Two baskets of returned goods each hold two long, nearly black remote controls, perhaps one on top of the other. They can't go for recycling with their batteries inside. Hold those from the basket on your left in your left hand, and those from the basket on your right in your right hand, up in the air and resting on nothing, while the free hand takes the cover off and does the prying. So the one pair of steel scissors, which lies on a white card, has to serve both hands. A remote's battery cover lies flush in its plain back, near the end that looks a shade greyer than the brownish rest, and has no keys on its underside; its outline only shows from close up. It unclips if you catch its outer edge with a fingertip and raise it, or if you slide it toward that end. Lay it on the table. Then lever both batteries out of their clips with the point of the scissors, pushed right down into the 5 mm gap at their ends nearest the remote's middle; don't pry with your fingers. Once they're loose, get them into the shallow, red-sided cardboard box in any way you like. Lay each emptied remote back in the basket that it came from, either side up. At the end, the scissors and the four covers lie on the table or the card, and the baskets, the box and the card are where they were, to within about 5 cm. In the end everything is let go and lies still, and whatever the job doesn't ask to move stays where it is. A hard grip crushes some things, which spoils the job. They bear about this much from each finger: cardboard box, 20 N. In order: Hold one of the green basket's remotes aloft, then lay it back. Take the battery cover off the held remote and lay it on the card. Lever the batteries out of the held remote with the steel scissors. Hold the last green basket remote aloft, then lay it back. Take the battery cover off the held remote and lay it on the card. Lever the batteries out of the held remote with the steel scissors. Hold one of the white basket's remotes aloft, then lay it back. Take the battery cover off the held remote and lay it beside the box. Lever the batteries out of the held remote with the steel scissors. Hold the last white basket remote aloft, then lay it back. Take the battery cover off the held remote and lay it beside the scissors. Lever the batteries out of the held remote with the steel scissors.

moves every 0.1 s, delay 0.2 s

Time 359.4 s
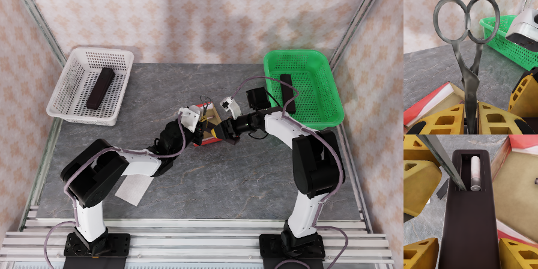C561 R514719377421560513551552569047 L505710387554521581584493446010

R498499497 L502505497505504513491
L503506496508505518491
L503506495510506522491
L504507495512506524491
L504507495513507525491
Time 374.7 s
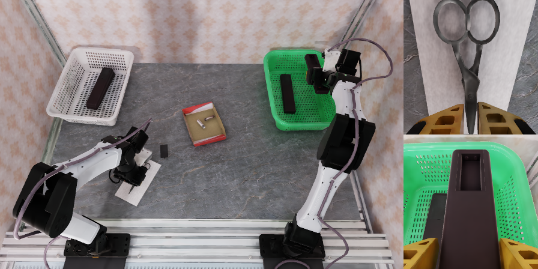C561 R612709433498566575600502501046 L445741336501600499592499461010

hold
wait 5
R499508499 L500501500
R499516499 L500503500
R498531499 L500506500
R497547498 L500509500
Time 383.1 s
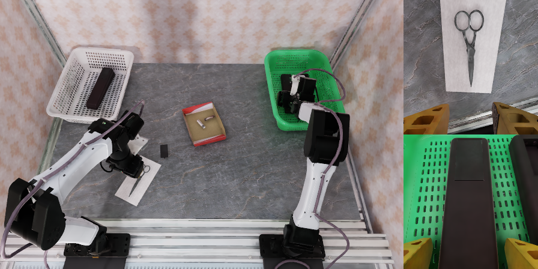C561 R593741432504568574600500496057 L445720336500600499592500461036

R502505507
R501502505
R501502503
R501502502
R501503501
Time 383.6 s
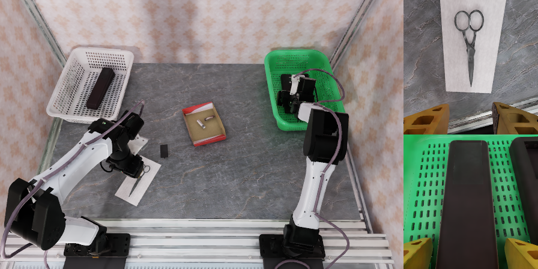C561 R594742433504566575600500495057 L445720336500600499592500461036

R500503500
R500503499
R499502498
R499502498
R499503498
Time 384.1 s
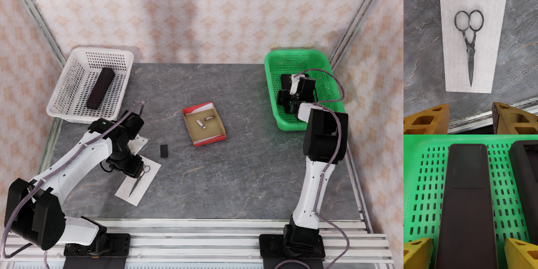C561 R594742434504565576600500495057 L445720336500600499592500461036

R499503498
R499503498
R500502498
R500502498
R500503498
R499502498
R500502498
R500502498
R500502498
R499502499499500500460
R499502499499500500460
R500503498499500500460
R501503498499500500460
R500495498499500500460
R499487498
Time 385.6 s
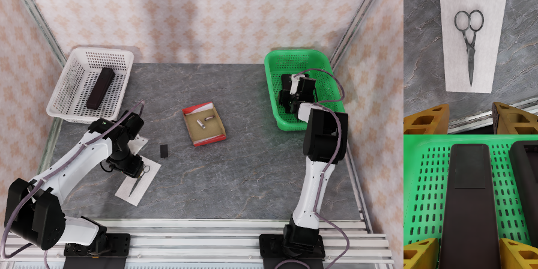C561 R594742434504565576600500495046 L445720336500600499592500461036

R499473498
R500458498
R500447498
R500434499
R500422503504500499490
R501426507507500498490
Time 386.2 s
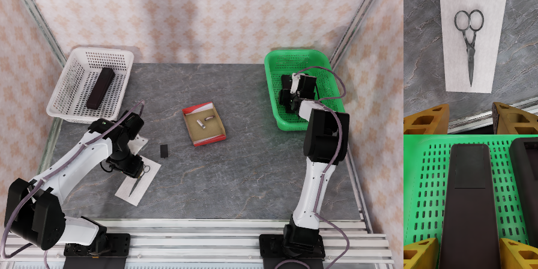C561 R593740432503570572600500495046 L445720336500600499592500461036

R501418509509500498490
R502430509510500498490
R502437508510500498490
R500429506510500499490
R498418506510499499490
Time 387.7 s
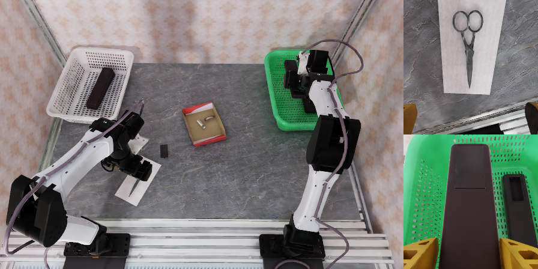C561 R590713429499574568600503498047 L445721336501600498593498462092

R460439482508485505490 L523492526500491487500
R454440478508483507490 L526490529501490485500
R452449473507482508490 L528490529501489484500
R452461469504482508490 L529490529500489484500
R463468475504486506490 L523490523501491487500
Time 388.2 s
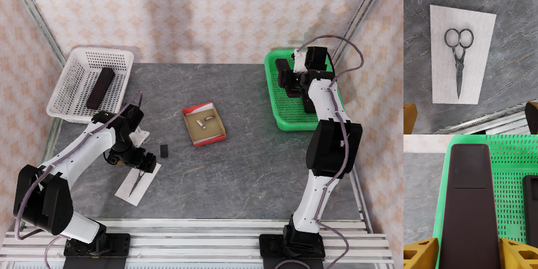C561 R580705424487574566599509509047 L450721342512599495595487471092

R462467476504485507490 L524490524501491486500
R461465474505485507490 L525489524500490485500
R456464470504483508490 L528489529500489484500
R463463475506486507490 L523490524501491487500
R462467476506485508490 L524489525501491486500
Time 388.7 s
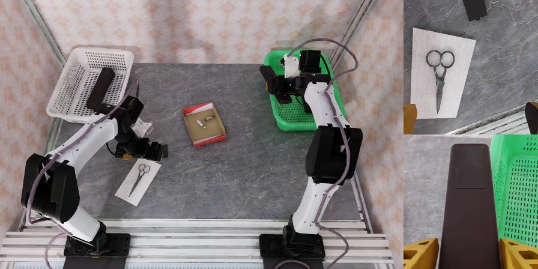C561 R568705415472576559596518523047 L457721349526596493595473483092

R461472473505485508490 L525488526500490485500
R456476469504483509490 L528487531500489483500
R464474476505486508490 L523488525501492487500
R464475476505486508490 L524488525501492486500
R465479476506485509490 L526487527500491485500
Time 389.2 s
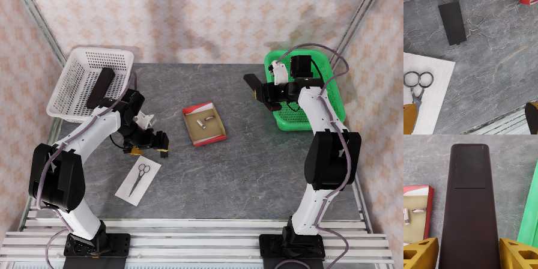C561 R555706407458575551590526535047 L464721356540592494591460494092

R460484471505484509490 L528487531500489483500
R465479478506486508490 L523488526501491486500
R465478482508486509490 L523486526501491486500
R465478483509486510490 L525485528501491485500
R461485478508485511490 L528486532500490483500
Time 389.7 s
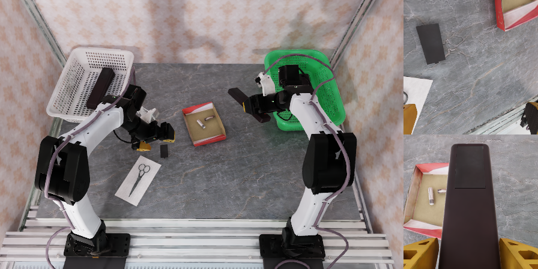C561 R544711397447576539583535544047 L470720362551586496586449505092

R466481483509487510490 L523487528501492486500
R465480484509486510490 L524485528501492485500
R464479485510486511490 L525483530502491484500
R460483481509484512490 L528483534501490483500
R466483483509487511490 L524484529502492485500
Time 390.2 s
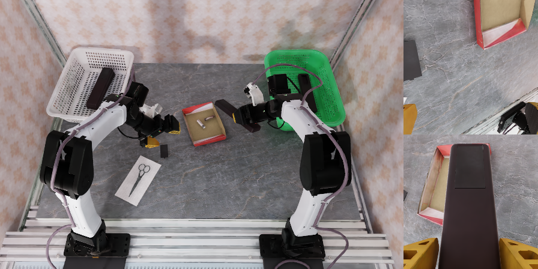C561 R533717389438573529574542552047 L477720369563578500576438517092

R465483483508487512490 L525484529502492485500
R464486484508486512490 L527483529502492485500
R462488482507485513490 L529485529502492484500
R464489483506486512490 L533489529501493485500
R469491485505488511490 L537489528502494486500
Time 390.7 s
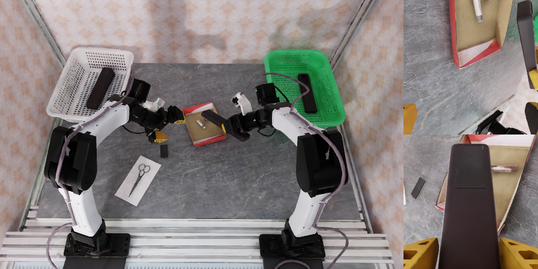C561 R523721382431569520565548560046 L483719377571570507566430527092

R479489492505491510490 L532489521502496489500
R485488496505493508490 L534489517503499491500
R490486499505495507490 L532487516505500492500
R491486499505495507490 L531488515505501493500
R492486498505495507490 L529490513505501494500
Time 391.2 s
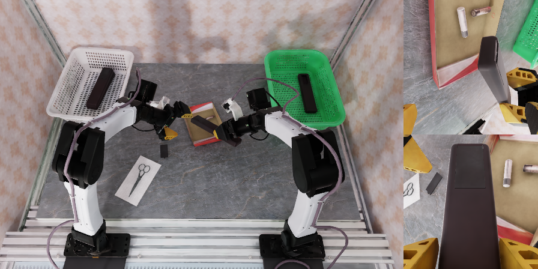C561 R516723378426565515557550565046 L490722383576564511557426534092

R492486498504495506490 L526489513505501495500
R493488498504496505490 L524489513505501495500
R495490499503497504490 L522489513506501496500
R496491500502499503490 L521490512506501496500
R498493499 L518489511506501497500
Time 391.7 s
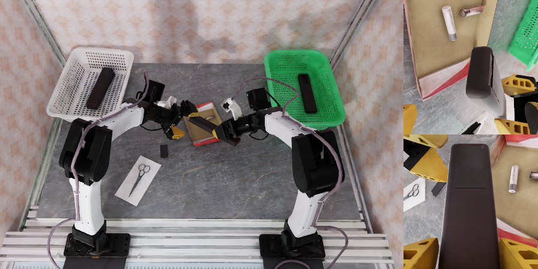C561 R514721378422561514552551568046 L496723385578561511555424535092

R499495499 L518489511506501497500
R500496499 L519489512506501497500
R501496500 L518490511506501498500
R501495501 L516490510506501498460
R501495501 L513490510505501498460
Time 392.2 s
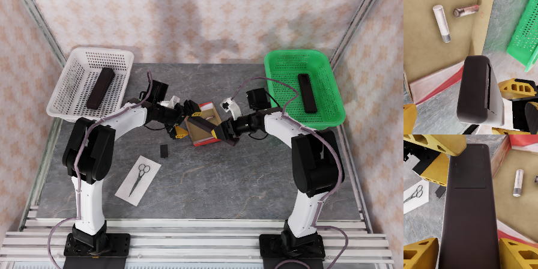C561 R514721377421560513551552569046 L499723385579561511554424535092

R501496501 L511489510506500498470
R501498500 L511489510506500498491
L510491509505500498500
L508492507504500499500
L506494506503500499500
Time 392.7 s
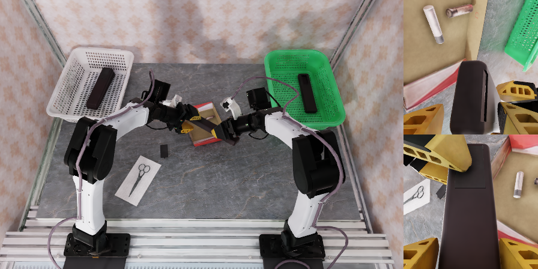C561 R514719377421560514551551569046 L500723386579560511554423533045

R501502500 L503497503
R501502500 L501500502
R501502500
R501502500
R501502500
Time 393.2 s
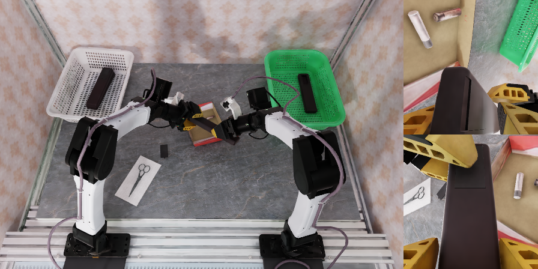C561 R514719378421560514551551569046 L502721388580559513553421531045

R501502500
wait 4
L500500499498498500500
L501501497495497500500
L500504495491494501500
L500506493488493502500
L496513489487494505500
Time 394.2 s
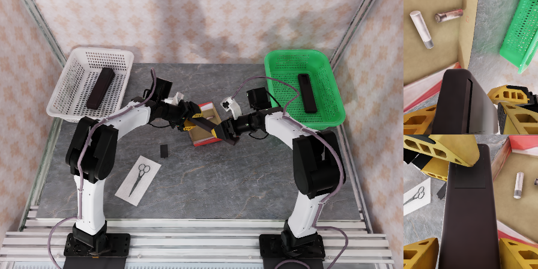C561 R514719377421560514551551569046 L502721388580559513552422534045

L492520485487495507500
L486530480485496510500
L482538476483496512500
L479545472481496514500
L475553468478496516500
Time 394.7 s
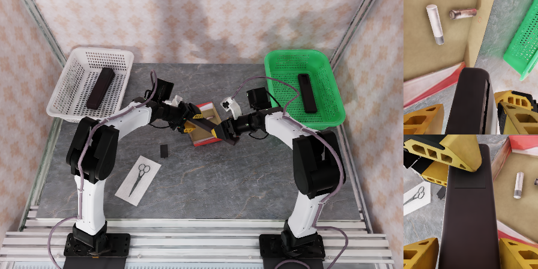C561 R514719377421560514551551569046 L502723387577563513552427544045

R499499502 L471552472479495516500
R498496504 L467551476481494516500
R498494505503499502490 L463548482483493516500
R498493506504499502490 L461547485484492517500
R498493506504499502490 L459547487485491517500
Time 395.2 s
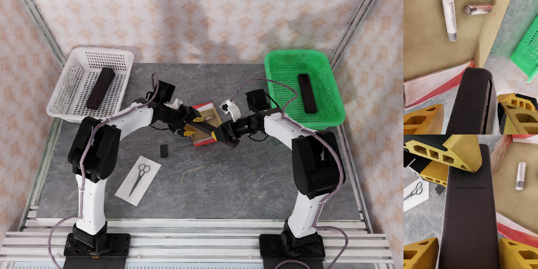C561 R514721376423562512553552567046 L502726385576565510554430547045

R498493506504499502490 L456546490486491516500
R498493506504499502490 L454545492486491516500
R498493506503499502490 L454544493487491516500
R498494506503499502490 L458539493489493514500
R499494506503499502490 L467533491490495511500
R499495505503499501490 L474527490492498509500
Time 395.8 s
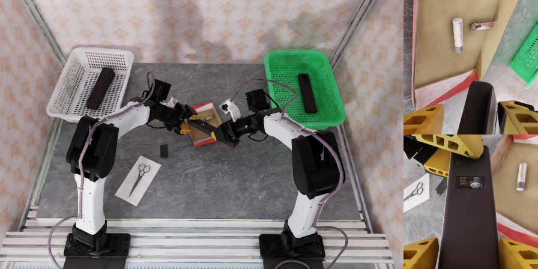C561 R514721376422562512552552568047 L496727389573566514553431549045

R499495505503500501490 L477521492494498507500
R499495505 L479516495496499505500
R500496504 L481511498497499503500
R500496503 L485505499499499502500
R500498501 L489499499500500500500
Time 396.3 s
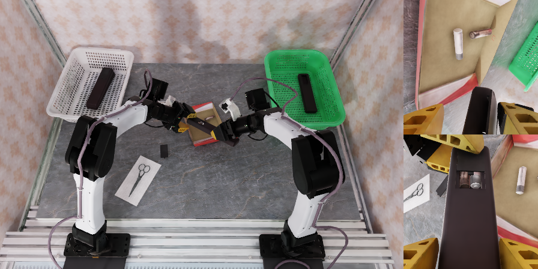C561 R513720376422561513552551569047 L496726390574566515553429547045

L492496499501501499500
R500501498 L494492499502502498500
R500501497 L495490500503502497520
R500502496 L496489501504503496520
R500504494497499499490 L494489503506503497511
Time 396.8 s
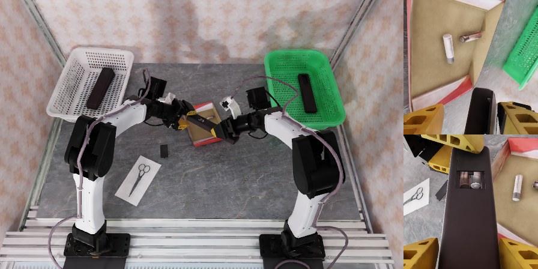C561 R513719378421559515551550570047 L496725392576563518551426544049

R501509490495500498490 L493490504507503498500
R501509490495500497490 L492491505508503499500
R502509491495500497490 L492491505508503499500
R502509491495500497490 L491492505508503500500
R503509492495501498490 L490493506508502501500
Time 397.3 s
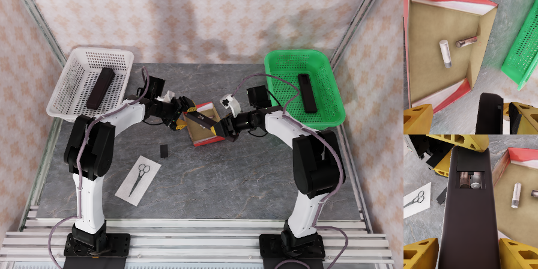C561 R513717379420558516550549572047 L495724394576562520551424540064

R502508493496501498490 L491493504506502501500
R502507495497501498490 L493493503505501500500
R502506496497501498490 L493493503504501500500
R502505497 L494494502504501500500
R502504499 L493494502504501500500
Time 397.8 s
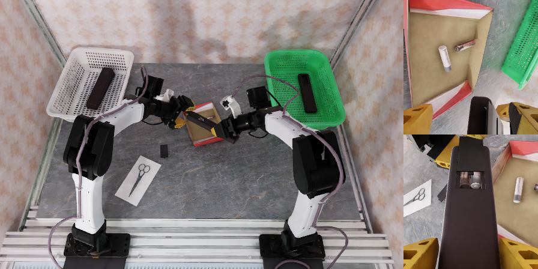C561 R513718378420559514550551570047 L494724395576561521552423536064

R501503500 L494494502504500500500
L495494502
L496494500
L498495498
L499496497
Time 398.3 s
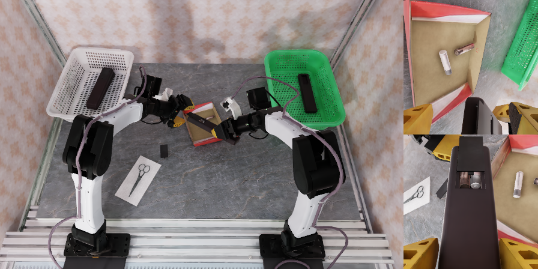C561 R514719378421560514551551569047 L493723396576561522553422534064

L500496498
L500497499
hold
hold
hold
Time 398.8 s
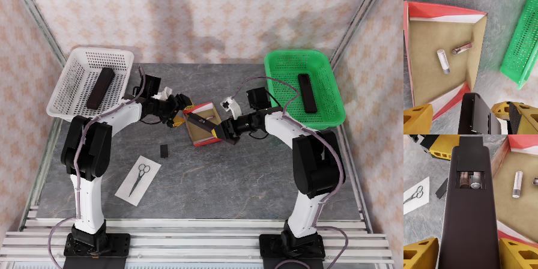C561 R514719378421560514551551569047 L493722396576561523552421533064

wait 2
L501501500496497499462
L502501499492494498462
L502501500487489497479
L503502500483486496500
L504502500483485496500
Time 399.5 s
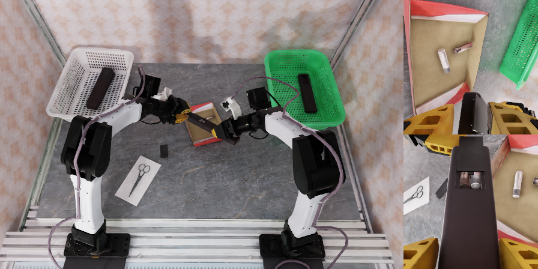C561 R514719378421560514551551569046 L493722396576561523551422536027

L504502500484485496500
L503502500488489498494
L504501499492493499494
L505500499495496499500
L505500498497498499500
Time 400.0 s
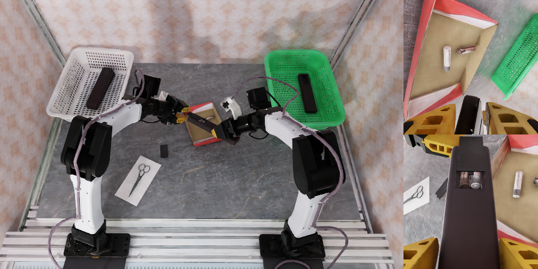C561 R514719378421560514551551569046 L492723396575562525541428555023

L505499498
L505500498
L505500498498499500479
L504500499499500500479
L501500499499500501493
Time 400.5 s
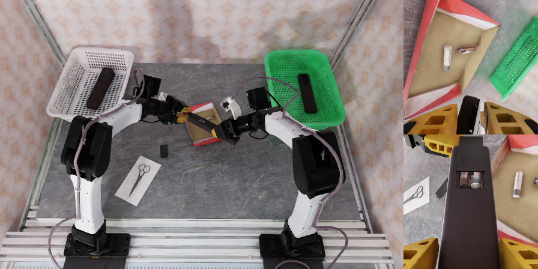C561 R514720377422560514551551569047 L492723396575562525539429558015

R501498503 L500503498
R501498503 L499503499
R501498503 L499503499
R500498502 L499503499
R499498502 L499503499
R499498501 L499502499
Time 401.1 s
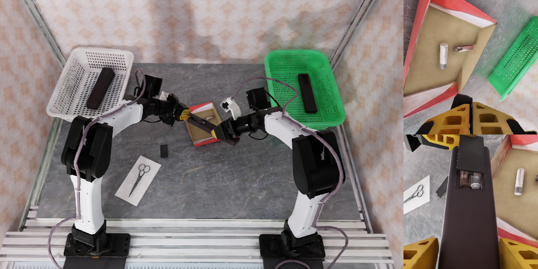C561 R514720377422561513552552568047 L493722396575562525539429558001

R499498501 L500503499
L500503499
L500503499
L500503499
L500503499
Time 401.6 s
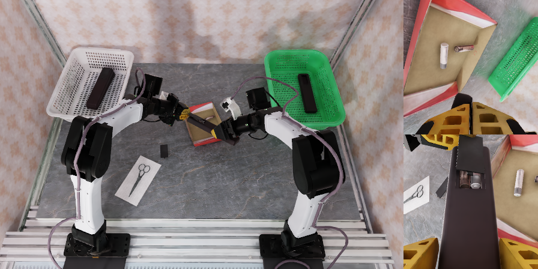C561 R514720377422561513552551569047 L493722397574562525539429559001

L500503499
L500503499
L500503499
L500503499
L500503499
L500503499
L500503499
L500503499
L500503499
L500503499
L500503499
L500503499
L500503499
L500503499
L500503499
L500503499
L500503499
L497501501
L495499502
L487493504
L480488505
L472483494
L465481484
R503502500 L464479478
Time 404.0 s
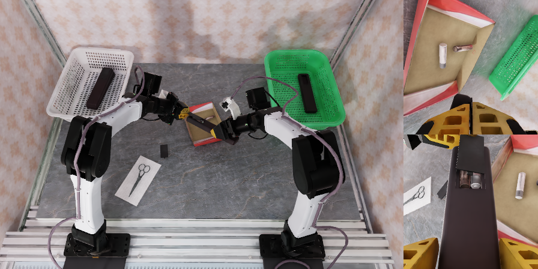C561 R513719377421560513550551570047 L492721397575562524541429557001

R505503501 L466481468501502502500
R508504503499503498490 L470486462501505505500
R508504504499503498490 L480499459501511510500
R508504505499504497490 L488513457500516514500
R506504502498503497490 L495518464502518516500
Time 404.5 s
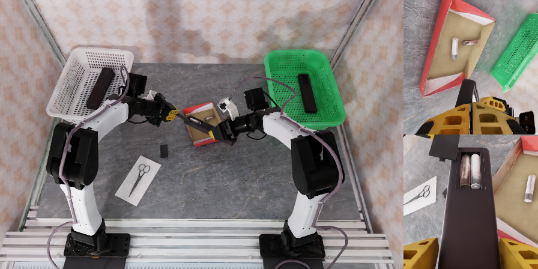C561 R512718376419558512547551572047 L482716390574563523544429555001

R500505496497501497490 L499516471507519517500
R498504494497500498490 L502517474508520518500
R499503495497500499490 L502519476508520518500
R500503495497500499490 L500521480508518518500
R499503495497500499490 L498522483507517517500
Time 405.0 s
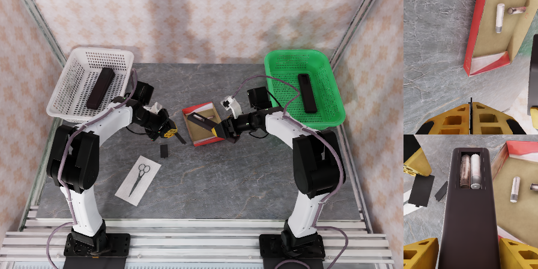C561 R514719379421559516551549571047 L482725375564577506569440540001

R499502495 L497520488507514514500
R499501496 L496520492506510512500
R499501497 L495520498505506508500
L495521500504502505500
L496518503503500503500
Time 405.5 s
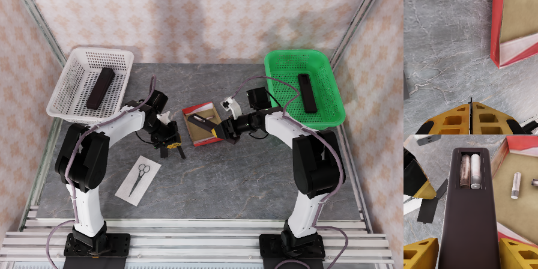C561 R514720378422560515552551569047 L483734368550586498585451520001

L497513505504499501500
L501504510506498500536
L501500511506498499536
L502498511506498499524
L501498510506498499500
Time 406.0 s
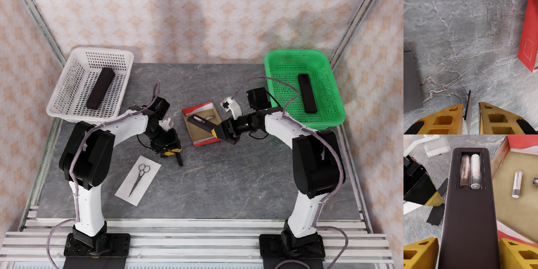C561 R514720378422560514552551569047 L481740365546589495588456519024

L501498510505498499500
L501498509505498499500
L501497508504498499500
L498494504504499501500
L494491499503501502500
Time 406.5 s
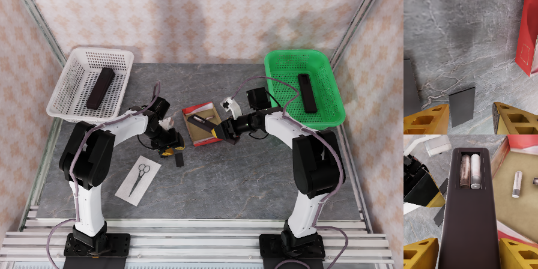C561 R514720378422560514552551569047 L482741366547588497587455518036

L483481488503506506500
L473470478504511509500
L465465471505514512500
L460467466504516514500
L461477466502515514500
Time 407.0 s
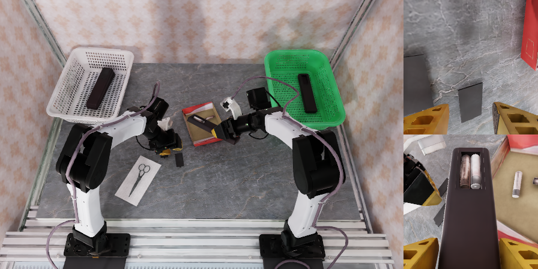C561 R514720378422560514552551569047 L478738365542591499590458511036

L458488463500515515500
L456493461500516516500
L460494466500514514500
L459492468501514514500
L458492468502515514500
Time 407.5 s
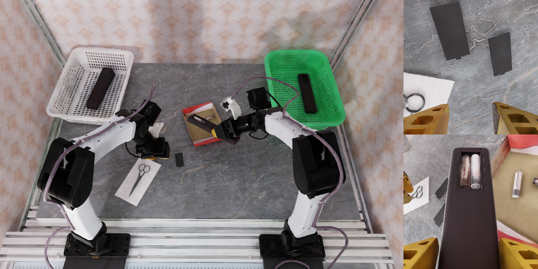C561 R514720378422560514552551569047 L467733354527596498596473491036

L460493469502513514500
L460493470502513514500
L463493473502512513500
L465494474501511512500
L469494476500510511500
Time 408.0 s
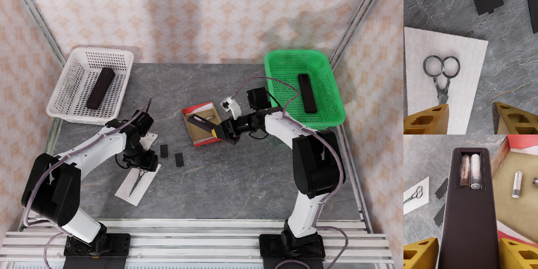C561 R514720378422560514552551569047 L455733344513599499595487473036

L475499482499507509500
L481503486499504507500
L485506488498502505500
L488505492499501503500
L491503496501501502500
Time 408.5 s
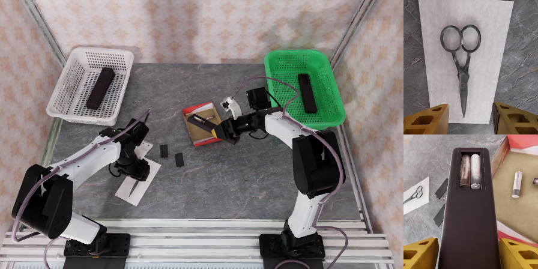C561 R514720378422560514552551569047 L447734338504600499593496463036

L493503499
L493503500502501502500
L493502501
L494499501
L495498501
